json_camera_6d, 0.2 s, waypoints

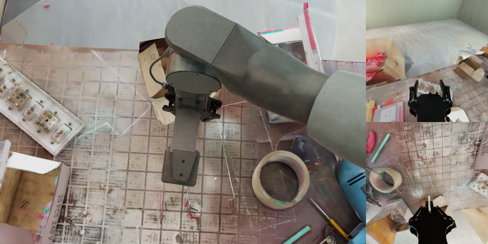R 15 -8 892, 0 29 96, -98 -18 6, 6. L -326 -105 809, 30 -56 77, 94 32 -13, 70. Camera 949, 0 -31 -95
{"right": {"position": [0.015, -0.008, 0.892], "rotation": [-0.185, 0.940, -0.285, -0.983, -0.176, 0.056], "gripper": 0.006}, "left": {"position": [-0.326, -0.105, 0.809], "rotation": [0.174, -0.762, -0.624, 0.938, 0.321, -0.130], "gripper": 0.070}}

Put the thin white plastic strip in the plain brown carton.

{"right": {"position": [0.012, -0.041, 0.897], "rotation": [-0.316, 0.910, -0.268, -0.949, -0.304, 0.087], "gripper": 0.000}, "left": {"position": [-0.326, -0.105, 0.809], "rotation": [0.174, -0.762, -0.624, 0.938, 0.321, -0.130], "gripper": 0.070}}
